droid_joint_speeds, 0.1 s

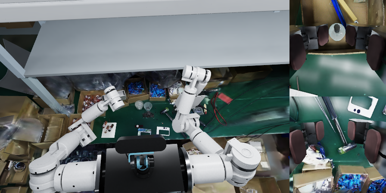R joints 157 -114 -72 -86 149 -148 -20, 413 -268 138, -2 18 -98, -10 98 18, 57. L joints -130 -94 149 -98 -14 113 -75, 607 191 46, 35 5 -93, 19 -98 2, 36. Camera -101 -11 1277, 52 -2 -86, -6 -100 -2

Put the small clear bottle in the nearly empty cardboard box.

[0.00, 0.00, 0.00, 0.00, 0.00, 0.00, 0.00, 0.43, -0.02, -0.02, -0.01, 0.05, 0.00, 0.01, 0.01, 0.53]
